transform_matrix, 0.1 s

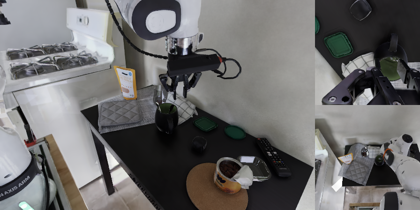R 507 -73 218, 17 9 -98, -86 50 -10, 35. Camera 112 -426 507, 54 65 -54, 77 -64 0
matrix: -0.484 -0.859 0.166 0.507 -0.860 0.502 0.094 -0.073 -0.164 -0.097 -0.982 0.218; gripper: 0.035

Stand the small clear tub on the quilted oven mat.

matrix: -0.544 -0.836 0.064 0.549 -0.829 0.548 0.115 -0.163 -0.131 0.010 -0.991 0.201
